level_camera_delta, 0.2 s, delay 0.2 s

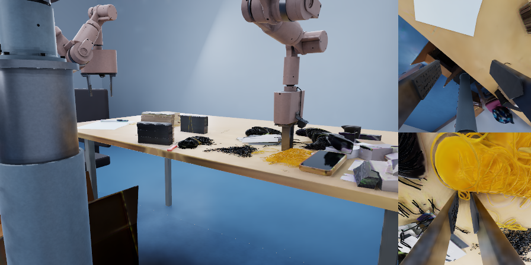R 290 203 866, 2 100 3, -64 4 -76, 17. L -429 41 1194, 1 100 3, 99 -1 10, 82. Camera 216, 0 18 98, 100 0 0

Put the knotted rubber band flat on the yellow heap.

R490469487500500500498 L500500500500500500500
